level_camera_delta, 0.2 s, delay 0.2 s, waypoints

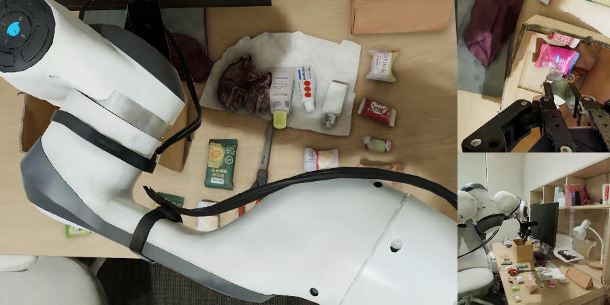R -265 683 205, -11 99 11, 19 13 -97, 21. Camera 868, -15 97 17, 99 15 0

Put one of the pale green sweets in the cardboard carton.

R503507501499504497499
